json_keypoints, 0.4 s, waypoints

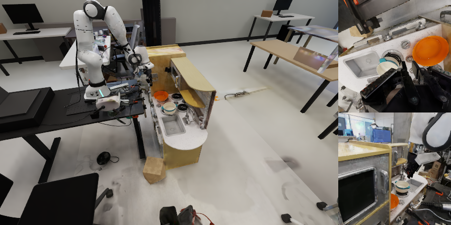R 453 -24 262, 14 -13 -98, 29 95 -9, 18. Camera 339 -1246 999, 17 72 -67, 97 -23 0
{"arm": {"points": [436.7, -8.3, 379.6, 447.8, -42.5, 263.5, 458.9, -6.0, 260.2]}}

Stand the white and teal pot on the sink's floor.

{"arm": {"points": [475.6, -79.3, 345.0, 478.5, -111.3, 227.8, 495.9, -77.0, 225.2]}}
